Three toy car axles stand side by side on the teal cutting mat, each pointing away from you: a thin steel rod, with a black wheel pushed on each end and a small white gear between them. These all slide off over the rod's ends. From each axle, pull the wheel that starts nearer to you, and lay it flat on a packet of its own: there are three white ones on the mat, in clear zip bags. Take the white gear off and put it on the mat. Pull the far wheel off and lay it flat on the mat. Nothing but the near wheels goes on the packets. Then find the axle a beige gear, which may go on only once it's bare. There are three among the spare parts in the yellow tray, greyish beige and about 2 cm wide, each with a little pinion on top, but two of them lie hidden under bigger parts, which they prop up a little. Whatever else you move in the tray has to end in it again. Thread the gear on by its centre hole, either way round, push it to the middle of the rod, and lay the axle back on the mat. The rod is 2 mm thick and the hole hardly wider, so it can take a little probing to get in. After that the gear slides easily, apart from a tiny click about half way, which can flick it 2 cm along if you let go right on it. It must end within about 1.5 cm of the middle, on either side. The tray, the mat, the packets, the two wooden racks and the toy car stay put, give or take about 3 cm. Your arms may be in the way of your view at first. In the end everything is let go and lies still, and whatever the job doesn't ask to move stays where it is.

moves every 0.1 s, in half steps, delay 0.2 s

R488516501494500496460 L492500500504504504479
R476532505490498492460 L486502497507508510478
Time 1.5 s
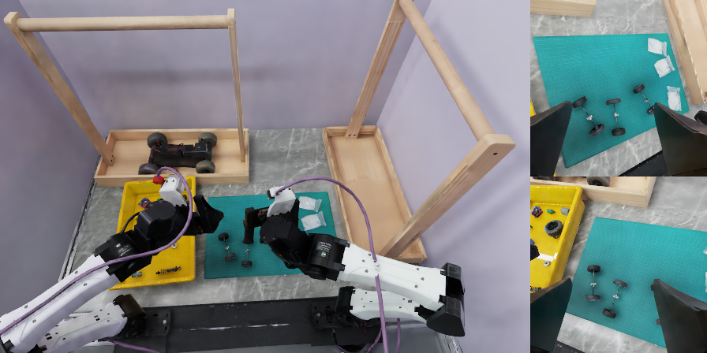C556 R497682345461545580592519534087 L465686350543541580586454478087

R460554506483496485469 L476502495513514517485
R450562507479496485495 L466500496519518523500
R450550507481496489500 L466500498519518523500
R443542509480498493500 L466500496521520527500
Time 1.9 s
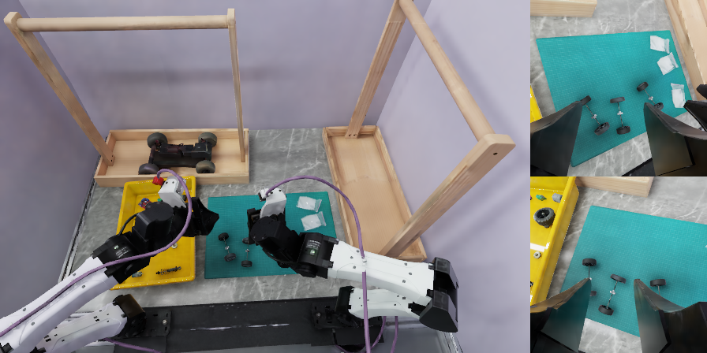C556 R493693346465554576593511535045 L463686349544541580587459473066

R439540509478498495500 L470502494521522529500
R441536511480498495500 L470504494519522527500
R441544509478498493500 L468502494521522527500
R441548509478498491500 L468504494521524529500
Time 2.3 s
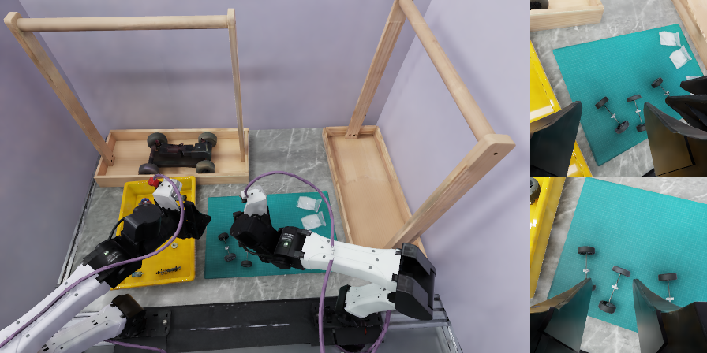C556 R486704347469566569593506536044 L458686349546538580588471463066

R443542509480500493500 L472504495519524527500
R441548509478500491500 L472504495519524529500
R443550509478500491500 L472504493521524529500
R445544509478500491500 L474504493519524527500
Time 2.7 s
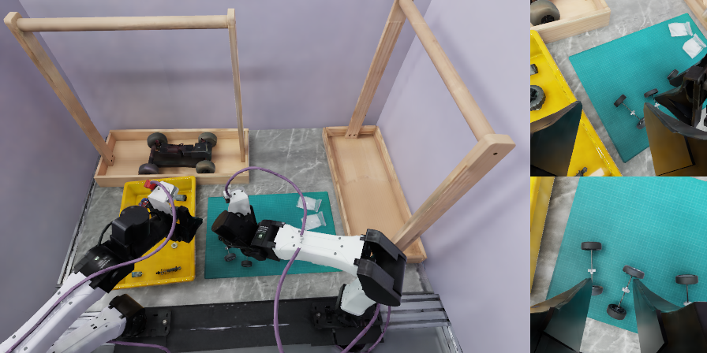C556 R479714348474575561593502537044 L452686348549536580587484454066

R450544507480500491500 L476506491517524525500
R458536506482500493500 L480504493515522523500
R462528506484500495500 L484504493515520521500
R468522506486500495500 L488504493513518519500
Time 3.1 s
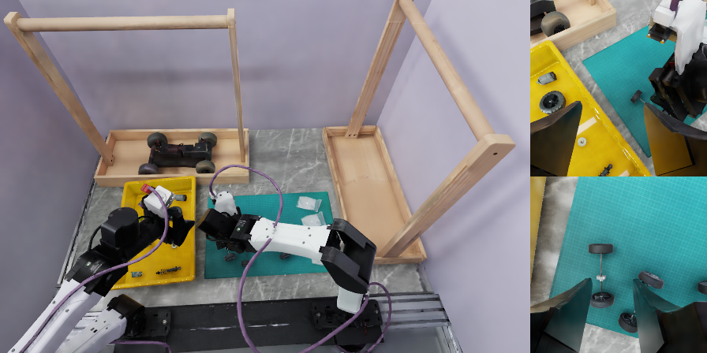C556 R472723349479582553592499538044 L448686348551535579585496447066

R472514507488502495500 L490504494511516515500
R478508505492502498500 L492502496509514512500
R484500503 L490502496509514512500
R492494504 L488502495509514514500
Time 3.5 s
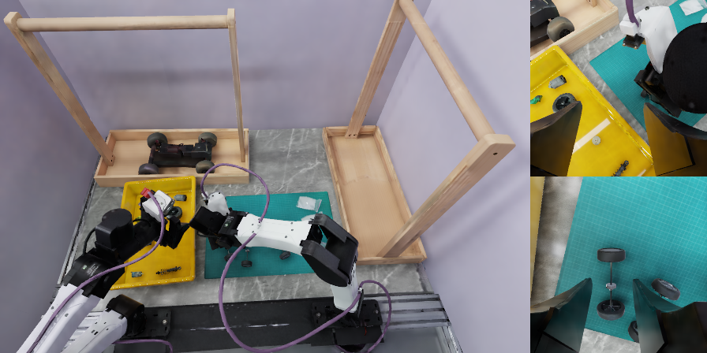C556 R467729349482587547592497540044 L446687347553535577581507441066

R492490504 L484502495511514515500
R490488505 L484502495511516515500
R490488505 L486502493511516515500
R490488505 L492502494509514512500
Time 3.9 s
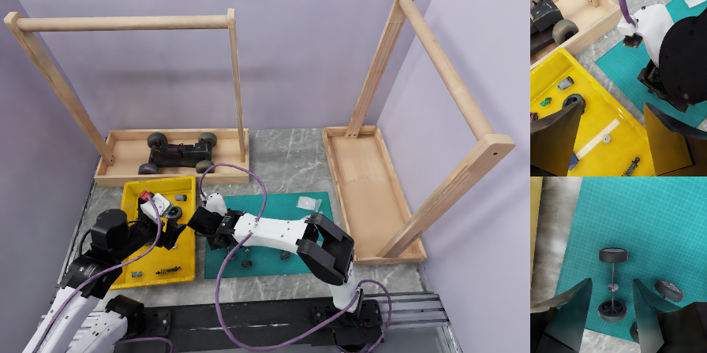C556 R468730349483587546592497540044 L443687347554535576578514439066

R492490506 L500502494506512508500
R498496504 L504502494504510504500
R502500502 L502502498502506502500
hold
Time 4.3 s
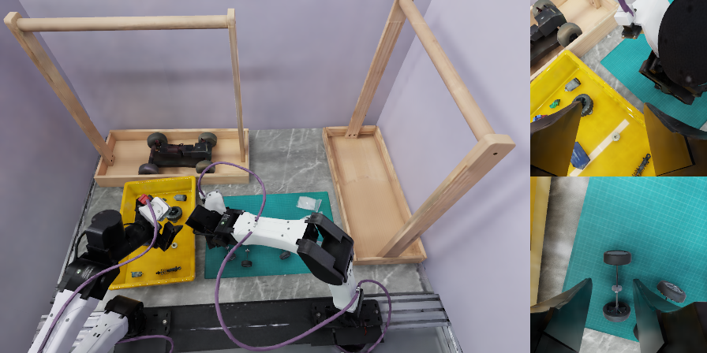C556 R466728349482587546592499539044 L442687346556535575574519436066

hold
hold
hold
hold
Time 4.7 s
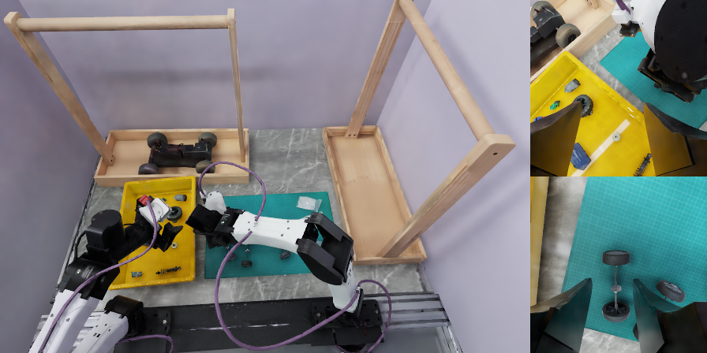C556 R466728349482587546592498538044 L442687346557535574573520435066

hold
R500508500500500500484
R502518500500500500484
R502532500500500500488
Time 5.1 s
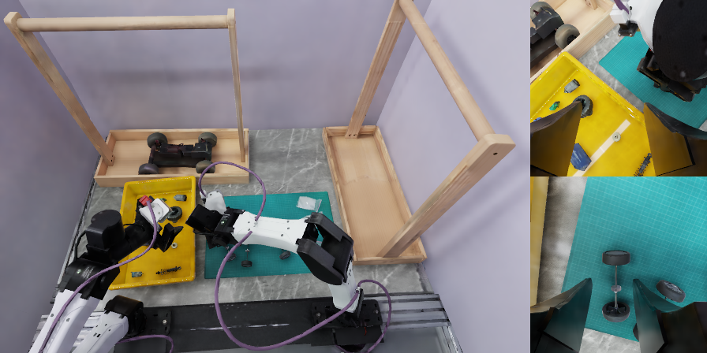C556 R466728349482587546592498538042 L442687346557535574573520434066

R504540502
R506542500
R508542498
R504536498
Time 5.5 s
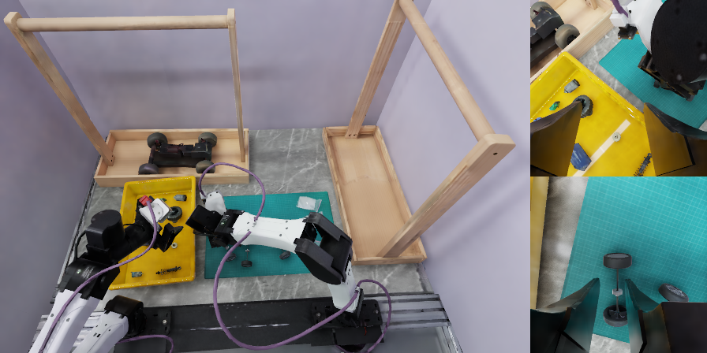C556 R466731350482587546592499538028 L442687346557535574573520434066

R504532498
R506534496
R506534496
R506534496
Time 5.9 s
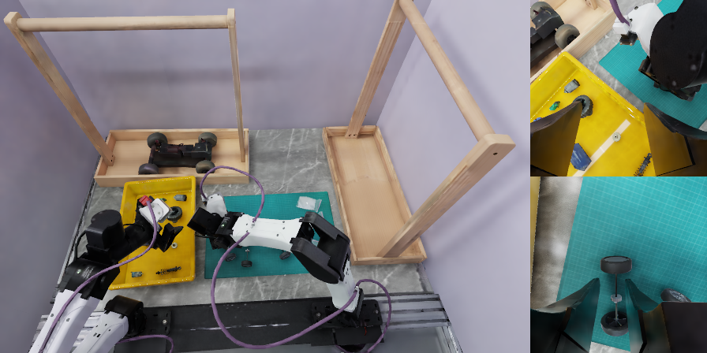C556 R466734350482587546592499538028 L442687346557535574573520434066

R506532496
R506526496
R508520496
R508516496
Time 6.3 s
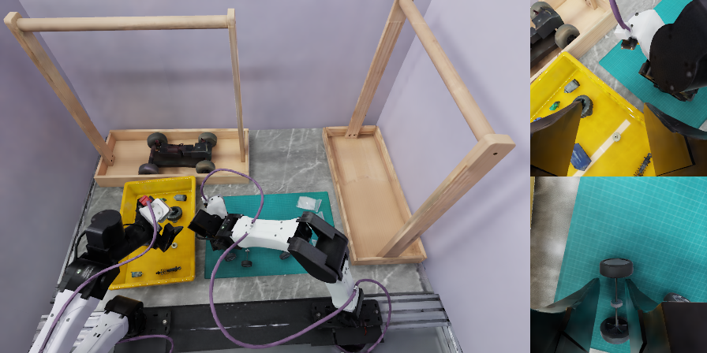C556 R466736350482587546592499538028 L442687346557535574573520434066

R508516496
R510518495
R508514496
R504508498
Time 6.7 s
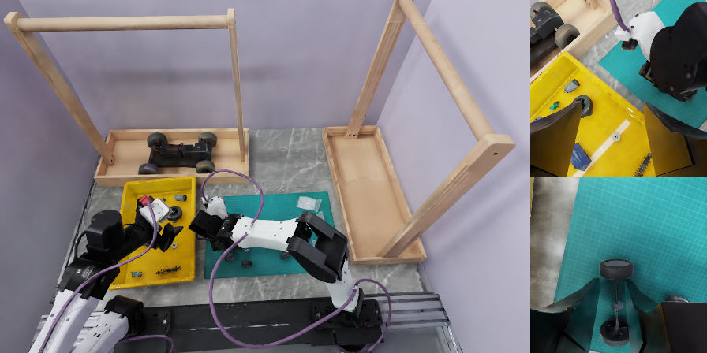C556 R467738350482587546592499538028 L442687346557535574573520434066

hold
R498500500500500500472
R500500500500500500472
R502500498500500500483
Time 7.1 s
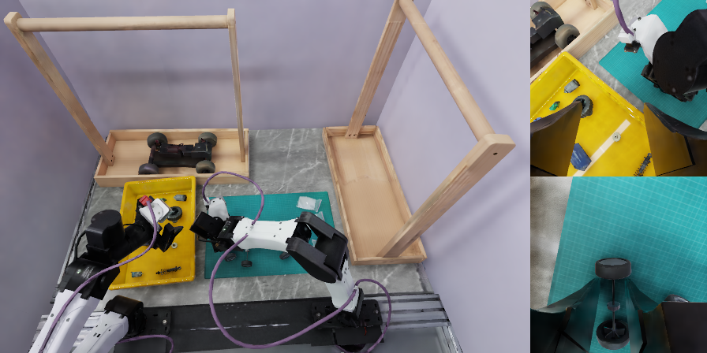C556 R467739350482587546592499538017 L442687346557535574573520434066

hold
hold
hold
hold
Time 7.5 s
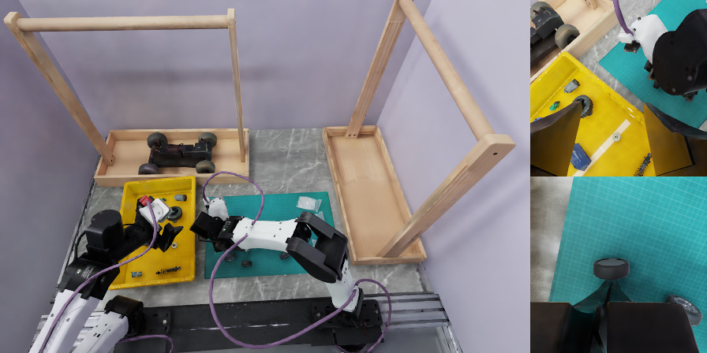C556 R467739350482587546592499538001 L442687346557535574573520434066

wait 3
R502486500
R502470498
R504442500
R506412500498502500500
R504412502
R517398513492514506500 L522502499
R537400522484526509500 L546506500
R551420525478532507500 L574510500
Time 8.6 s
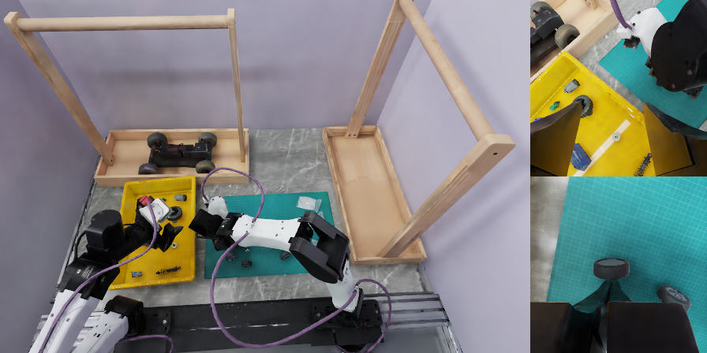C556 R468733349485589544593497538001 L442687346557535574573520435066

R553436523478534507500 L584514504
R549454513478530507499 L579514514500488498500
R530460502484520507499 L549506518500484498500
R526458503484520509499 L549500520504482496500
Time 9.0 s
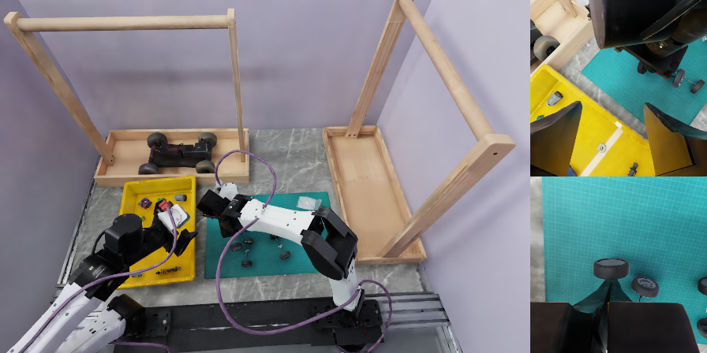C556 R478728355492593536598500521001 L457691343563537569567521428066

R526456507483522511499 L555496521504482494500
R533454514481528511499 L577496514504486492500
R525452515487522511499 L562494511504490494500
R525452513487522511499 L559486515506488490500
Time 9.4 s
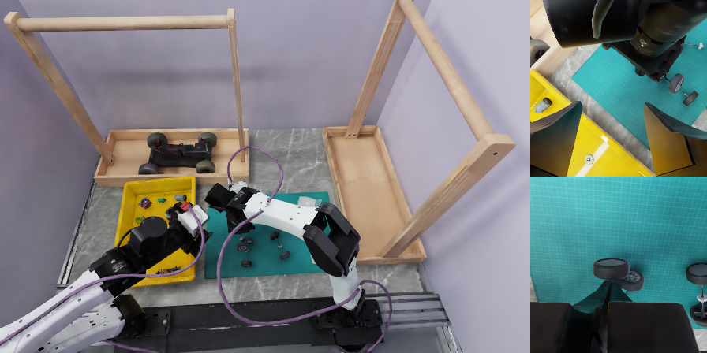C556 R483729356496596527599501511001 L467694344560539570568521430066

R525454511487522511499 L567474517509488488500
R529454511483526511499 L587470516509488486500
R521452511487520511499 L574466512509492486500
R525454515488522509499 L573464516509490486500
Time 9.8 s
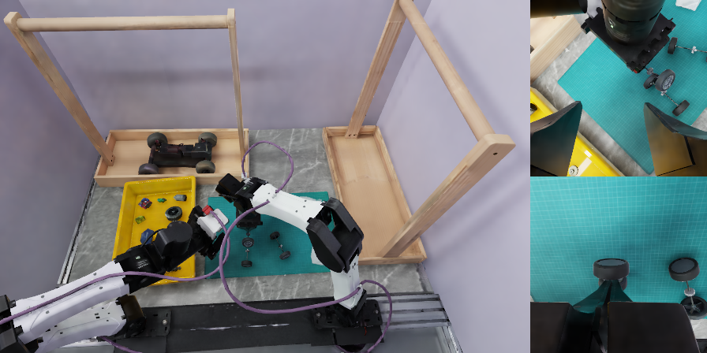C556 R489729358497598519600503500001 L476699344558541570568523431066

R527458511486524509499 L575456514509490482500
R531460512484526509499 L597458515509492482500
R522462507488520507499 L580464510507494484500
R529464511484524507499 L575472516507492486500
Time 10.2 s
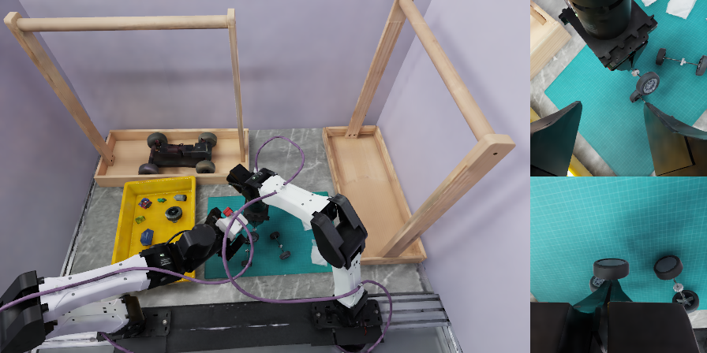C556 R494728361497599512599505488001 L487701345557541571569523431066

R533466514482526507499 L577474524507492486500
R535468514480526507499 L585478526507494486500
R541476514476528505499 L577490530505496486500
R542482510474528503499 L560492533505496486500
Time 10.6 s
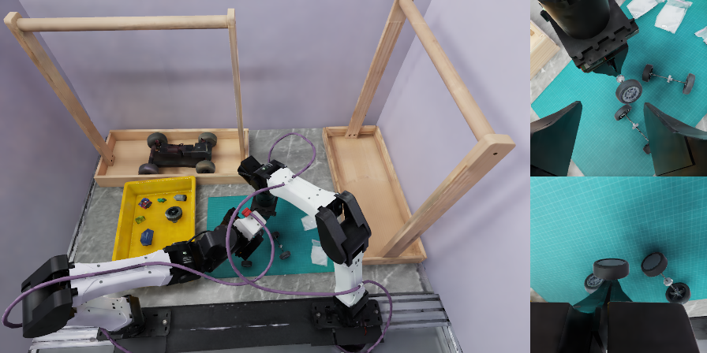C556 R500726365495600506597506475001 L497704347556541572570524432066

R536486506474526503499 L550486537507496484500
R526486499478520501499 L545480530507496484500
R520484497482516503499 L533470524507496484500
R518482499484514503499 L527462517505498486500
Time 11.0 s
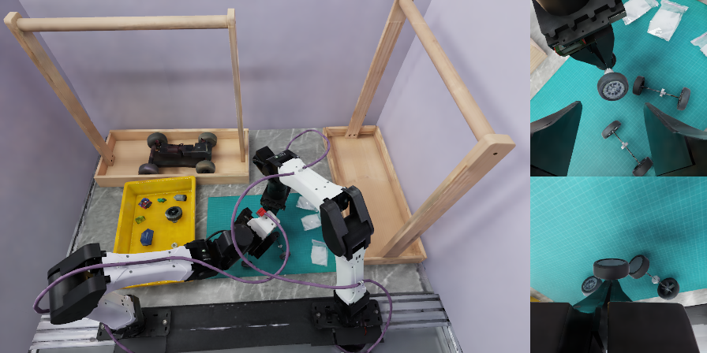C556 R508726368495600497592503462001 L503709350556541572570524432066

R516484501484514503499 L523458513505498486500
R514484501484514501499 L519460513505498488500
R514484501486514501499 L517466511504498490500
R514484499486512501499 L518468509503498490500
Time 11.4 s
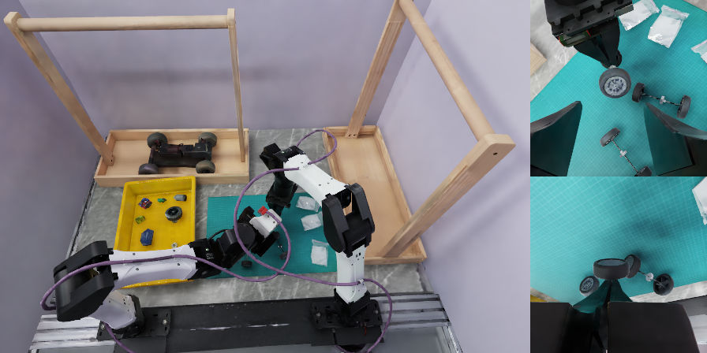C556 R511725369494599492590502456001 L504709351556539573570523433066

R514484499486512501499 L516472509502498492500
R510484499488510501499 L510484504
R506484498490508501499 L502496502
R500484494492504500499 L498504500
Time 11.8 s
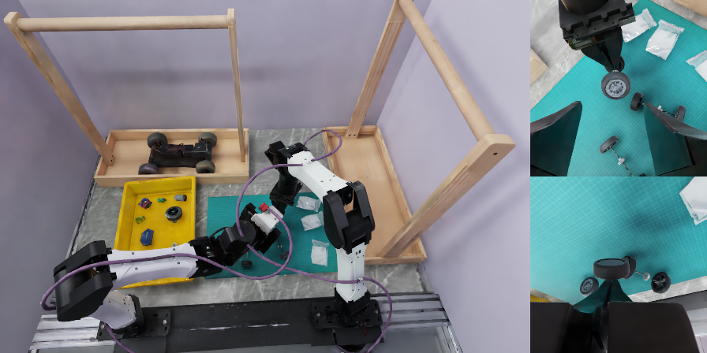C556 R513726371493599488587500451001 L507704352558535573572521433066

R496482494494504500499 L498504500
R496484494494504500499 L496504500
R498484494494504500499 L496502500
R498486496
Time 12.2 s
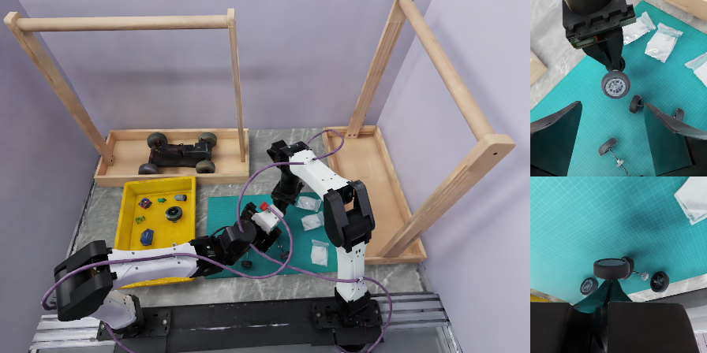C556 R514725370493599487587500450001 L507704352558536573572521434066

R498492494
R500498494
R500500496
hold
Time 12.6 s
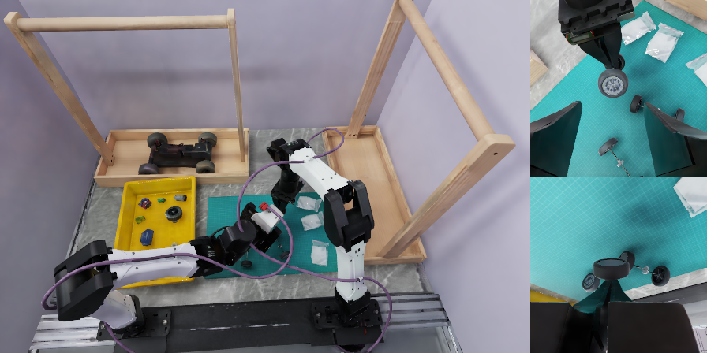C556 R513723370492599485586499449001 L507704352557536574572521434066

hold
hold
hold
hold
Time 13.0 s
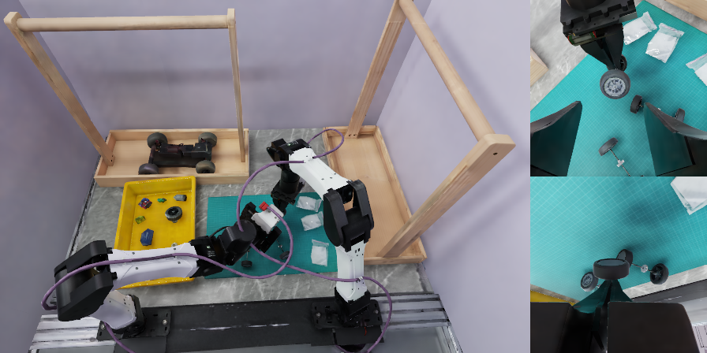C556 R514724370493598484586498449001 L507704352557536574572521434066

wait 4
L506504506
L509506512
L517512521
L523516527498500500500
L523512525
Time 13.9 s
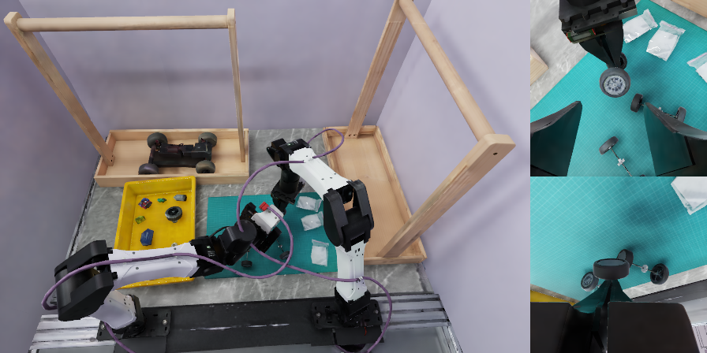C556 R514723370493598484586498449001 L506705353556537574572521434066

L523506521
L521504515500506496500
L523502513502506494500
L525504513502506494500
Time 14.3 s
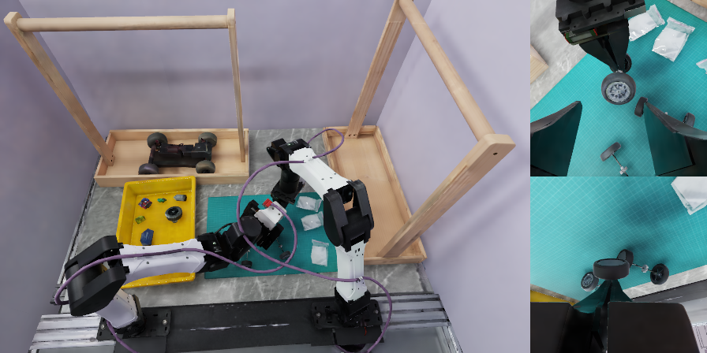C556 R514723370493598484586498449001 L507708356554539575573522435066

L525502513502506494500
L525500513502506494500
L523498513502506494500
L521494511502506492500
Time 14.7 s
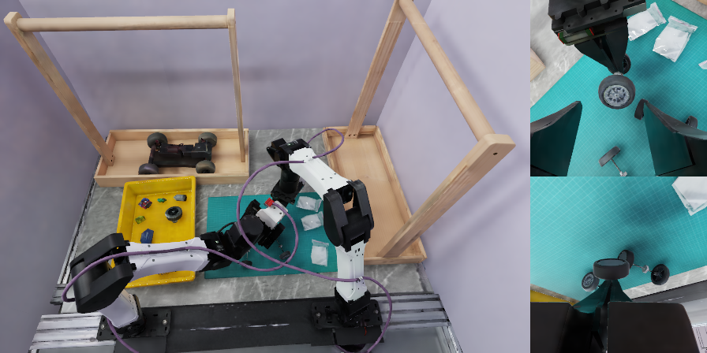C556 R513723370492599485586499449001 L508711357554540574573522435066

L520494507502506494500
L520492505502506494500
L520492505502506494500
L518492505502506494500
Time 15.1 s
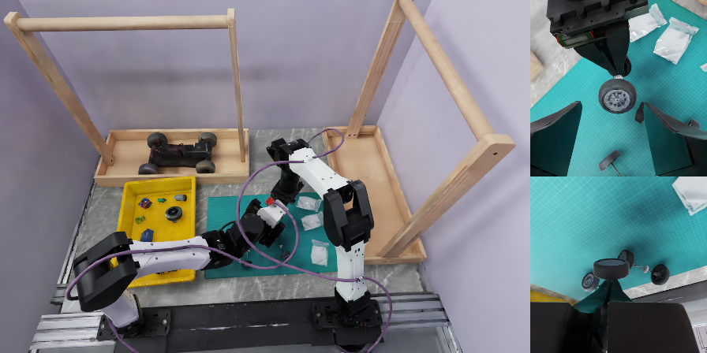C556 R513723370492599485586499449001 L509711358554539574573521435066

L518494503502506494500
L514494503502506496500
L510494503
L506494502502502498460
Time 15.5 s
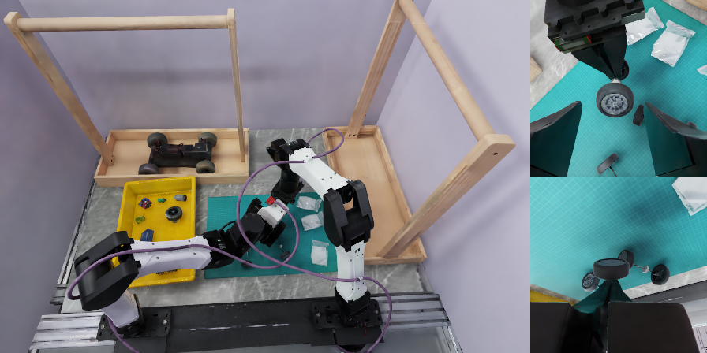C556 R513723370492599485586499449001 L510711359556538574573520434066

L502496502502500500460
L500500500502500500468
L498502500500500502486
L498502500500500500486
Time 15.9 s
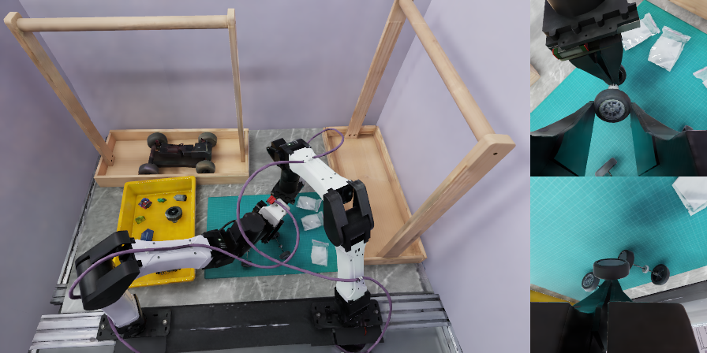C556 R513723370492599485586499449001 L511710359557537573572520433037

L498502500500500500486
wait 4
L496498494
L493492490
L487484479
L481474471
L476464463
L470460456
R516492499500502500500 L476464451498500504490
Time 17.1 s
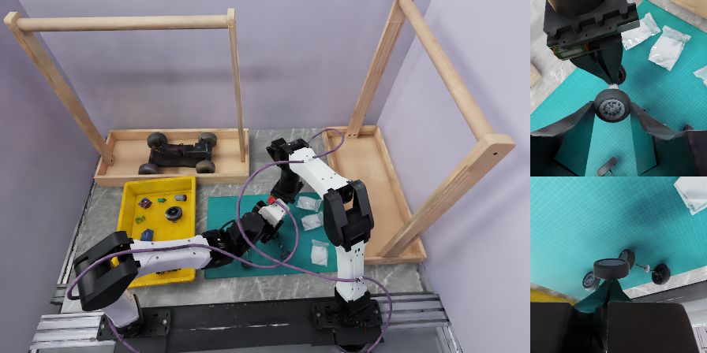C556 R513723370492598485586499449001 L511709358557537573572520433037

R530484500500506500499 L479482447492502510490
R554468501500512500499 L502528456481506521490
R574452498500516500499 L526556467473512527490
R567448491500512500499 L535552480475512525490
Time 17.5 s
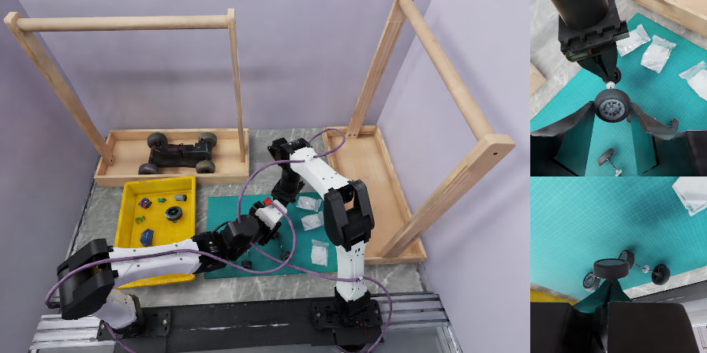C556 R515723371491598484584499446001 L510701352560536571569520431037

R567440485500510500499 L547566476471518527490
R565442483500510500499 L552572469469520528490
R559448483500508500499 L550562470469518524490
R539456486 L554562467469520526490
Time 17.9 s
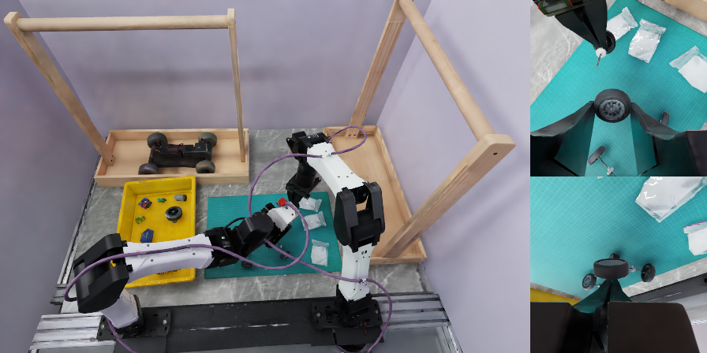C556 R526718373490598485579499439001 L518708352560549564563520425037

R521466489 L554564459467522528490
R507474488 L550558458469520526490
R501478490 L552560455467522528490
R501478490 L553562449464524532490
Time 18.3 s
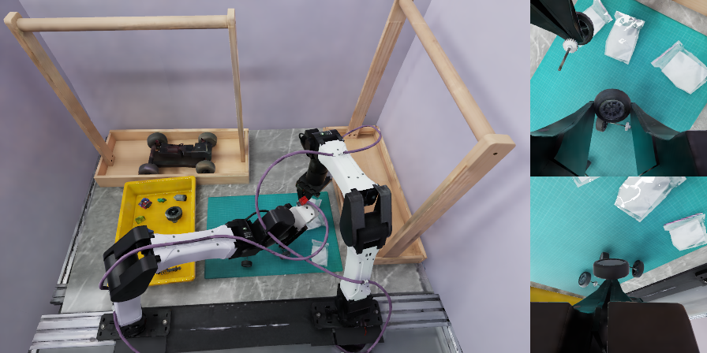C556 R532715373489598485576498435001 L529714352561560552554516418037

R501478490 L548554452466522530490
R498480492 L549556448466524532490
R498484494 L543560442464524534490
R498494498 L531552445470520531490
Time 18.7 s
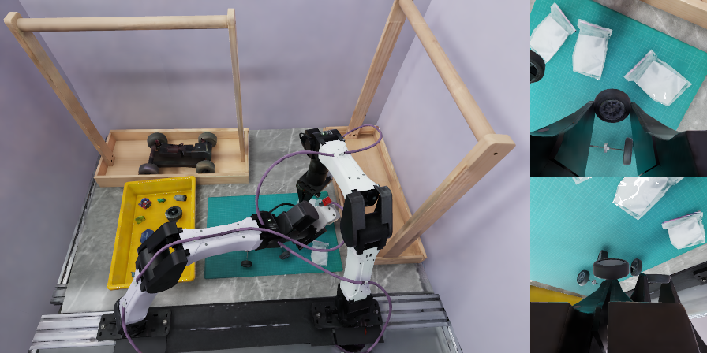C556 R532713372489598485577499436001 L541721350559571538545510411037

L521556445472520531490
R500504500 L505558444474518533490
R500504500 L500544454479516527490
R500504500 L492546458481512523490
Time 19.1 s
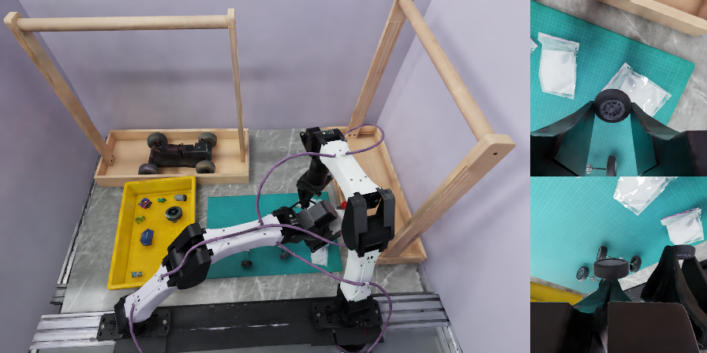C556 R532711371489598486577500436001 L551726347556578526537504407037

R500504502 L480546457483510523490
R500504502 L484536463487508519490
R500504500 L486534467489508515490
R500504500 L484532467491506514490
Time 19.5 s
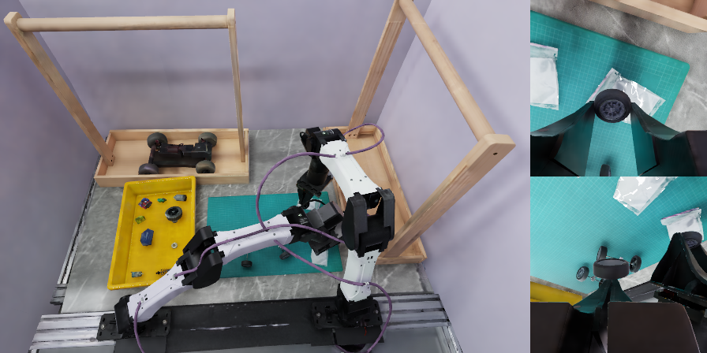C556 R532711371489598486577500437001 L552731345553582520534501406037

R500504500 L486528467493506512490
L486530469493506512490
L486536469493506512490
R500504502 L485540471493504512490
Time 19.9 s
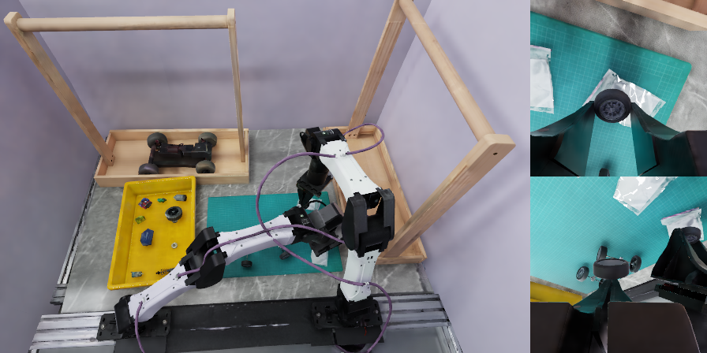C556 R532711371489598486577500437001 L553733345552583519533501406037

L483544471493504512490
L483540473493504512490
L485536473494504510490
L487528473494504510490
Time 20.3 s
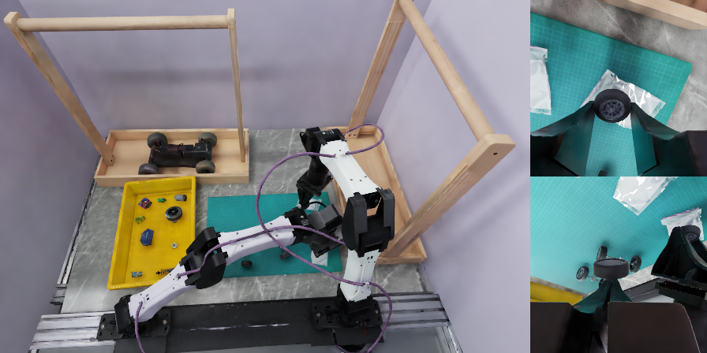C556 R532711371489598486577500437001 L552735345552584519533501406037

L487526473494504510490
L485524473494504510490
L485524473494504510490
L485522475494504510518
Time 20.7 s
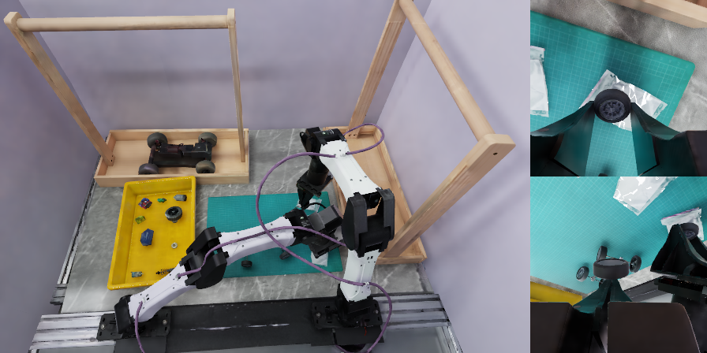C556 R532711371489598486577500437001 L552736344552584518533501406037

L489516481496504508518
L491508490498502506515
L490506496
L490506499
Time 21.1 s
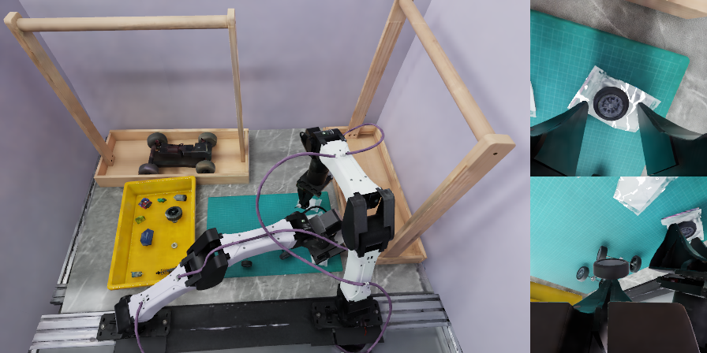C556 R532712371489598486577500437001 L552738341550585516531499405054

L492504500
L496504502
hold
hold
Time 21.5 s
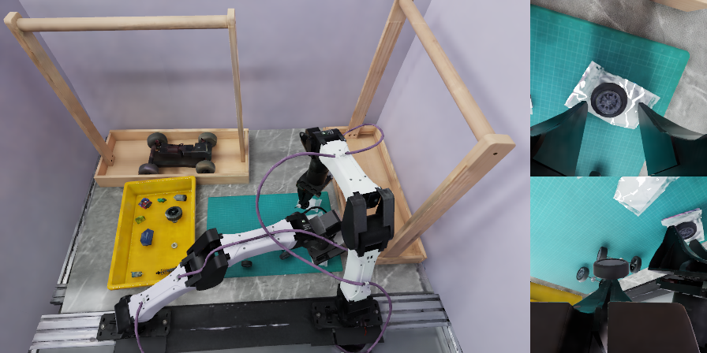C556 R532712372489598486577500437001 L551738341549586515531499405054

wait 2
L500488502
L500476502
L496448504502498498500
L494418506504496494500
L477402513515490485500
